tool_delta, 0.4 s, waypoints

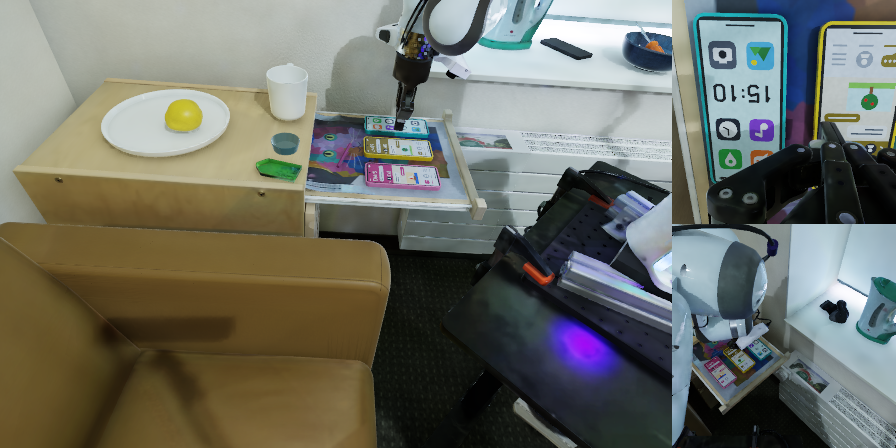R 173 474 779, -1 100 0, -8 0 -100, 0. Camera 490, 4 72 69, 100 -6 0

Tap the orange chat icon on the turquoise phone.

R464452502498502501500
